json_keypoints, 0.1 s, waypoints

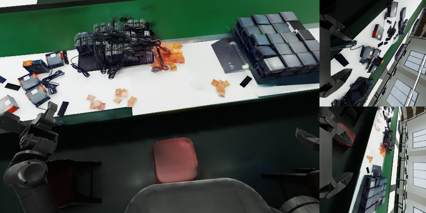R 256 -452 222, 75 28 -59, 34 -94 -2, 94. L 509 472 60, 81 32 -50, 53 -76 37, 94. Camera 140 24 734, 42 -6 -91, -15 -99 0
{"right": {"points": [165.5, -485.7, 292.8, 236.7, -397.8, 222.9, 275.3, -505.5, 220.5]}, "left": {"points": [412.3, 433.5, 119.5, 539.5, 427.9, 81.1, 479.0, 515.2, 38.6]}}

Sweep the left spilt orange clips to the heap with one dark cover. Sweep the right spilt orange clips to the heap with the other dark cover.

{"left": {"points": [446.1, 392.6, 112.6, 563.2, 397.0, 49.8, 490.1, 481.0, 23.7]}}
